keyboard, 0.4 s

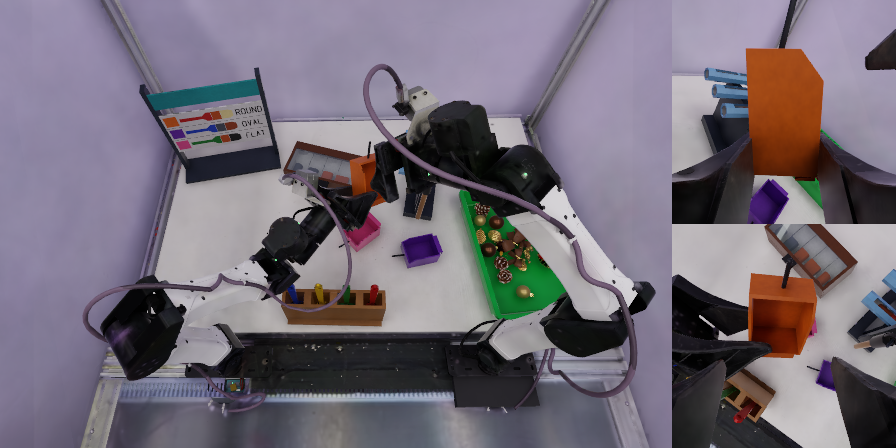R 92 577 426, -52 56 64, 82 13 56, 86. L 37 662 442, 62 -23 75, 58 -51 -64, 45. Camera 973, -2 88 48, 100 3 0

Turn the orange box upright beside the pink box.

R> a2 s1 z2 L> d8 r5 s1 i1 l1 x45
